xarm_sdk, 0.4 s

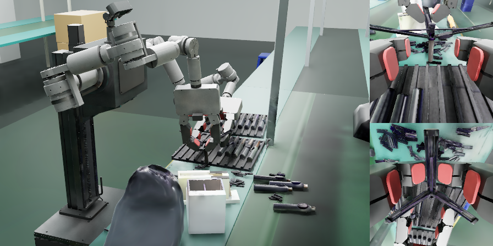R 437 -66 118, 6 14 -99, -98 -16 -8, 3. L 427 57 110, -1 -92 -39, -100 4 -6, 106. Camera 935 -1681 852, -32 88 -34, 94 34 0
right.set_servo_cartesian([437.0, -66.2, 117.6, -175.3, 7.5, -80.0])
right.set_gripper_position(21)
left.set_servo_cartesian([426.9, 56.9, 110.3, -171.9, -66.9, -99.6])
left.set_gripper_position(850)

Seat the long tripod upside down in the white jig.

right.set_servo_cartesian([436.7, -81.1, 132.1, -175.3, 7.6, -79.9])
right.set_gripper_position(0)
left.set_servo_cartesian([426.9, 63.1, 120.2, -172.2, -66.9, -99.2])
left.set_gripper_position(847)
